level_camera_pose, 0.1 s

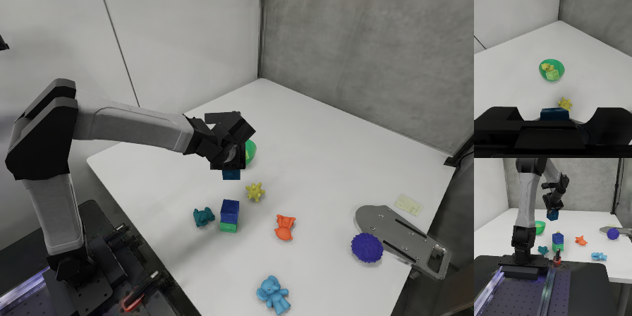R -17 500 495, 13 66 74, 99 -11 -8, 47. Camera 731, 0 69 73, 100 0 0
R496625374513566574599489492047

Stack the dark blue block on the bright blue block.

R493632364513575565599492488005
